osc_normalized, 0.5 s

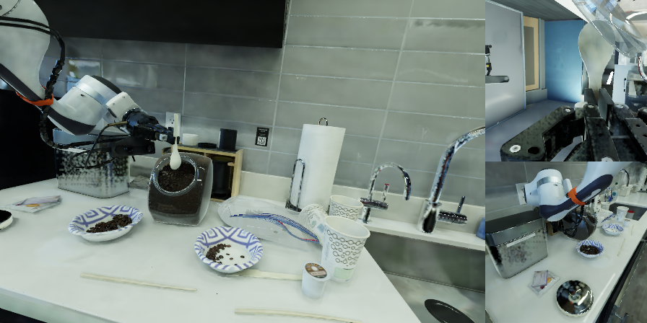R 601 147 243, 1 -99 -17, 100 1 0, 10. Camera 267 -280 301, 84 51 -18, 54 -84 11

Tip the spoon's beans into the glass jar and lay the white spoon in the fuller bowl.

[0.005, -0.002, 0.003, -0.005, 0.000, -0.003, 1.00]
